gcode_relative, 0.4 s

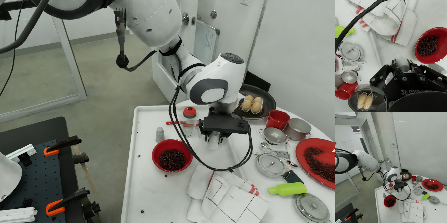R 670 -73 125, -1 1 -100, -82 57 1, 37. Camera 280 -451 710, 35 68 -65, 89 -46 0

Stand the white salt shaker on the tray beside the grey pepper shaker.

G91 G1 X0.0 Y-0.1 Z0.0 A0.0 B0.0 C0.0 S0.5
